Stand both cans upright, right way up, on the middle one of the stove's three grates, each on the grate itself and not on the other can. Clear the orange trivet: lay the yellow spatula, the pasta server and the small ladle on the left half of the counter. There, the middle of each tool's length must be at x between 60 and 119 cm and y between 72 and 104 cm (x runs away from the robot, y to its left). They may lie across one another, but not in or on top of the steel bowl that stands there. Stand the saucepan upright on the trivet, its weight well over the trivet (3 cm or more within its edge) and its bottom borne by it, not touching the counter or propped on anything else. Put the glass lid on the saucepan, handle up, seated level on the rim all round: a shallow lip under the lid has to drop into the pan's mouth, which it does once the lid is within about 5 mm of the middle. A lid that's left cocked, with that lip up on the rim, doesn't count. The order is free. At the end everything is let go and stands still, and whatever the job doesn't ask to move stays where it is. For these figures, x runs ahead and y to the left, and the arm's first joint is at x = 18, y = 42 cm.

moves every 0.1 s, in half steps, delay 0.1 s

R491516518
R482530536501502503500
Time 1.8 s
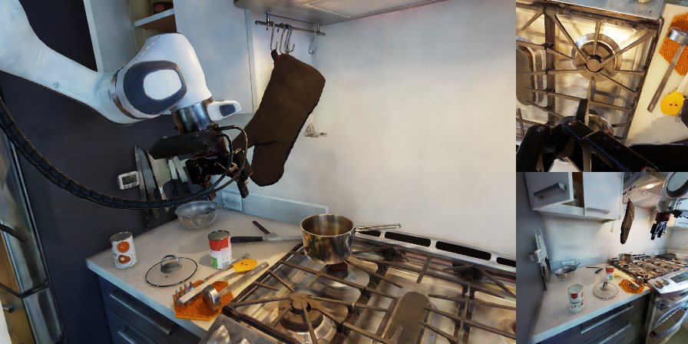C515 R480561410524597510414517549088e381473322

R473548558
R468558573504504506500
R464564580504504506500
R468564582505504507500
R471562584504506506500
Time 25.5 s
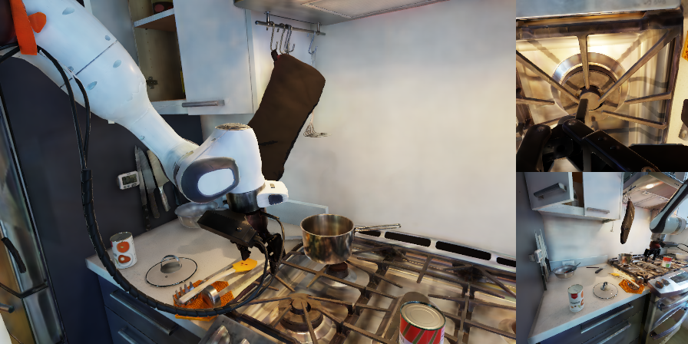C515 R491606414508599514424497565088e408474348

R432490546504492493500
R447490538504496493500
R444490541504494491500
R441490542504494491500
R433492549504492491500
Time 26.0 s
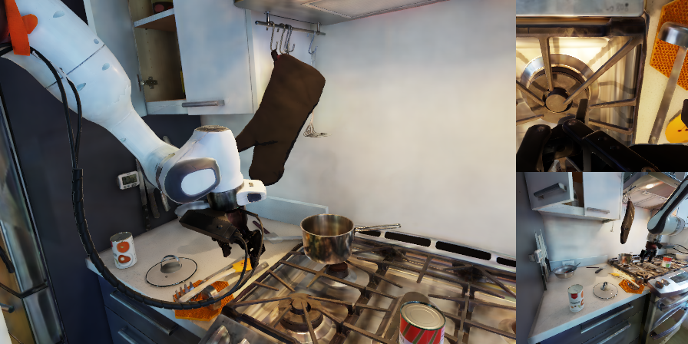C515 R480607421508599515420497560088e405474348

R446490540504494493500
R445490544505494494500
R442490545505494494500
R434492552506492492500
R448492541505494494500
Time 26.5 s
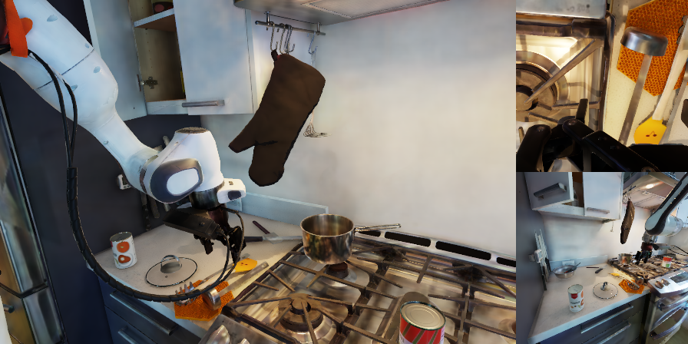C515 R467607429507598516416497555088e402473348

R445492544505494494500
R442490545505494494500
R434492552506492492500
R447490543506494492500
R444492546505494494500
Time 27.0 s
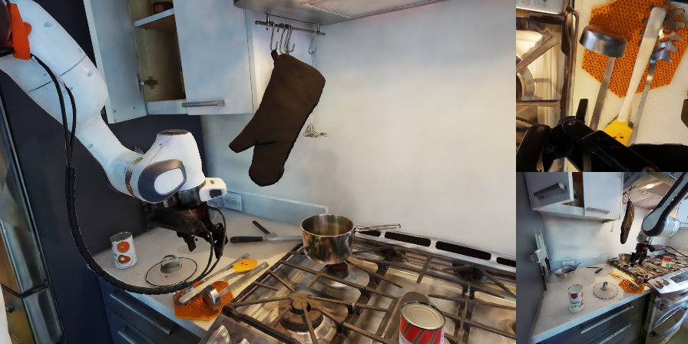C515 R453608438507598518412497548088e400473349

R441492546507494495500
R433492554507492495500
R448492546507494495500
R445496548507494495500
R443498552507494495500
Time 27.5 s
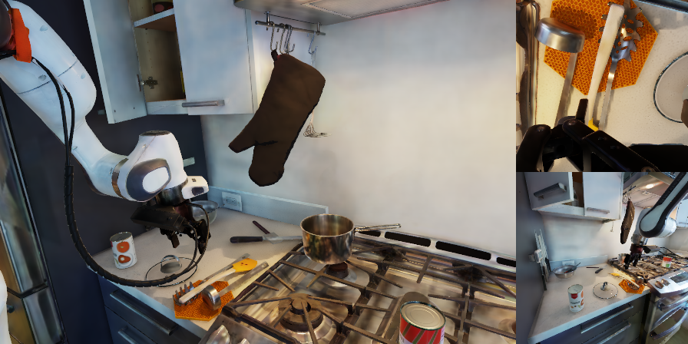C515 R442608444506598519409497542088e398473350

R433500558507492495500
R445502551506494496500
R444502555506494496500
R443502561506494496500
R433502572506492496500
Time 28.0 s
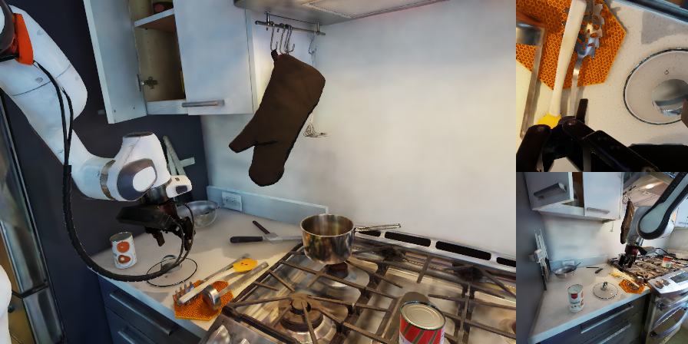C515 R429609451506598520407499536088e397473352

R447502565505494498500
R444502568507494499500
R440502571507494499500
R430504577507492499500
R444502568507494499500
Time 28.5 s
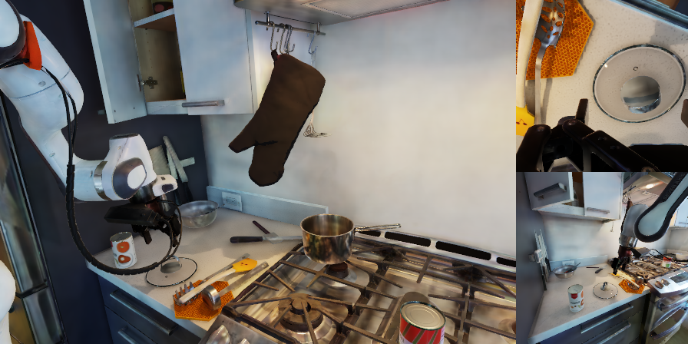C515 R417609459506597521404500529088e396474356

R441502569507494499500
R437502572507492499500
R428504578507490499500
R439504568506494501500
R436504569506494501500
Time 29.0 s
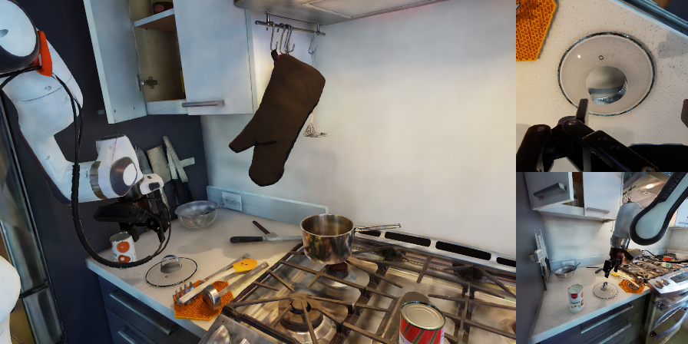C515 R406610466506597523403500523088e397476361

R436504571506494501500
R426504577504492500500
R438504565504494500500
R436504566504494502500
R434506565502492501500
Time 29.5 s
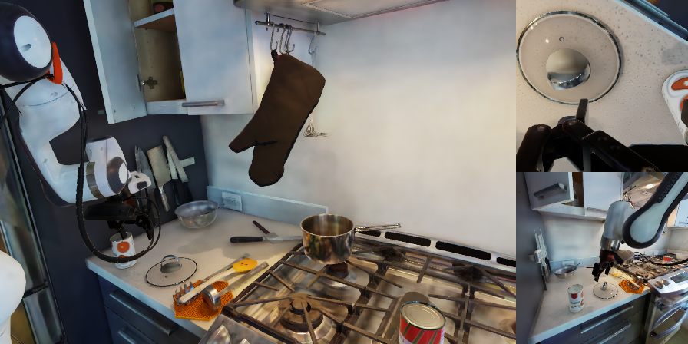C515 R394611474504597525401500516088e396478367

R427506571503492499500
R441504560
R441506560501494498500
R447504556501496498500
R452504556501496498500
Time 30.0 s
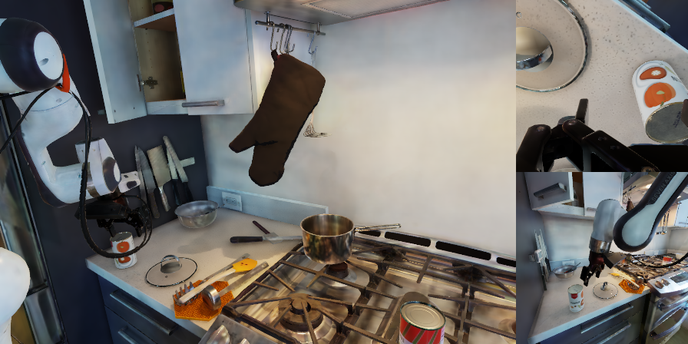C515 R381612483502596526400500509088e396482373

R456504552501496498500
R463504546
R470504541
R475502537501500498500
R479502532
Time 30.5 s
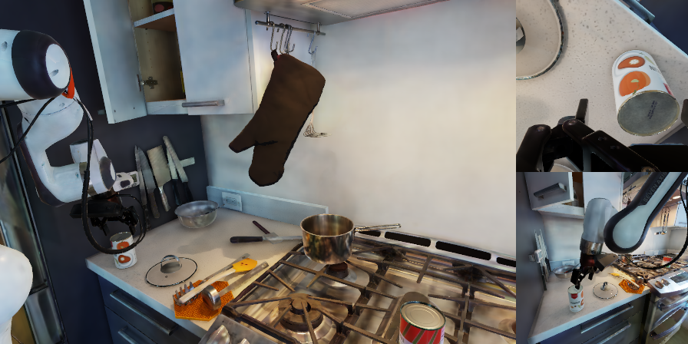C515 R374612488501596527400500505088e395484377

R482502531
R483500530501500498500
R483500530
R486500529
R490500524
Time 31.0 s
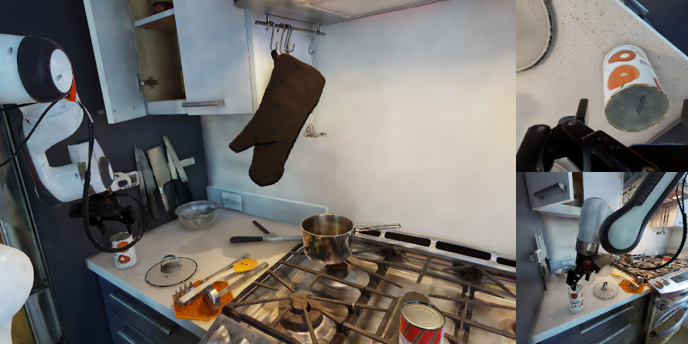C515 R371613490500596527400500503088e394485379

R494500521
R496500518
R498500517
R498500517
R497500514
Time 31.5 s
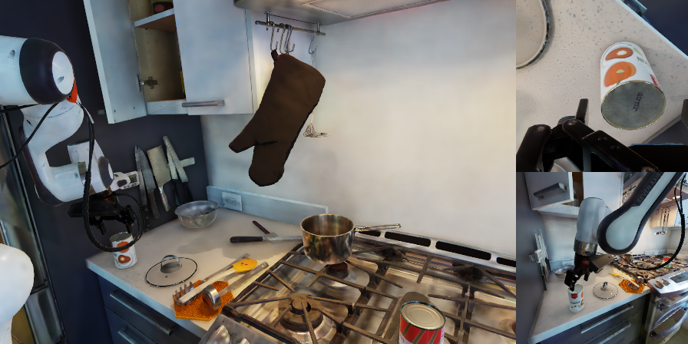C515 R371613491501596527400500503088e394486380

R499500511
R499500506
R501500503
hold
hold
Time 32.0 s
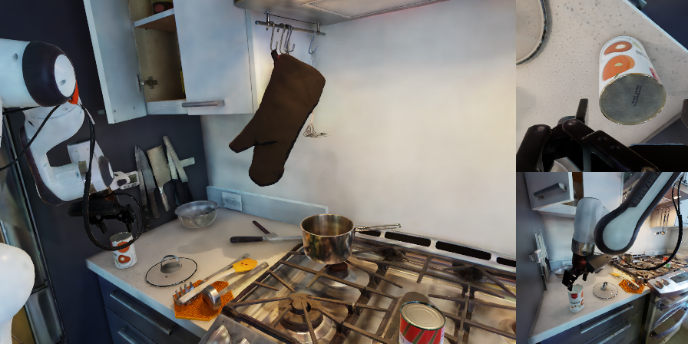C515 R370613493502596527400500505088e394487382

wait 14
R500504500
R497510501
R496516503
R496522504
R496526509
R496522509
R496522513
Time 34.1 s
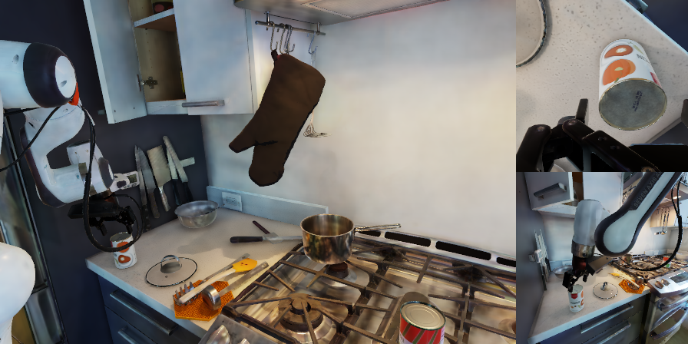C515 R370615492502596526400501504088e394487382

R496520518
R496522521
R495524524
R494526526
R494528526504500504500
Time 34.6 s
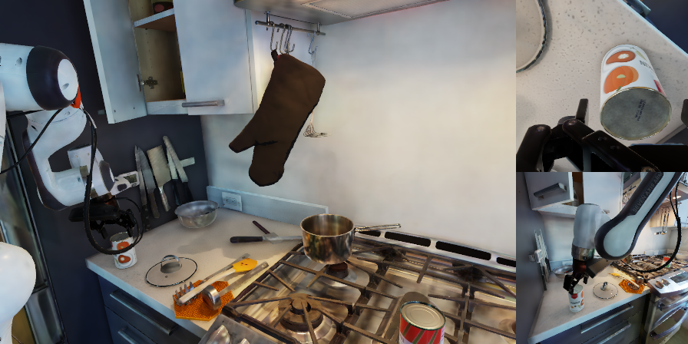C515 R370618492503597525400502504088e394489384

R494526526504500504500
R494526526504500504500
R493526528507500504500
R493526528507500504500
R491526527504500504500
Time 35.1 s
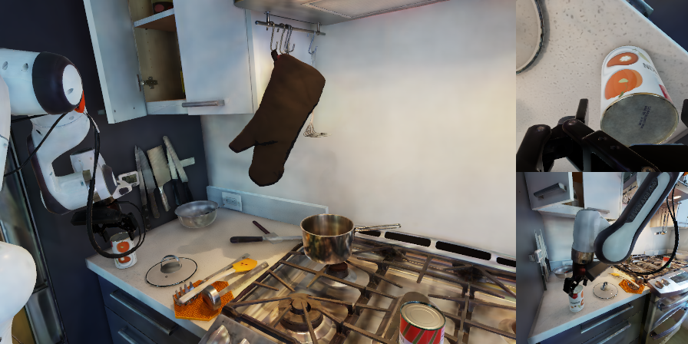C515 R371621493503597525400502504088e394491386

R492522525504500504500
R493516523504500504500
R494510521505500503500
R494508521505500503500
R492506521505500503500
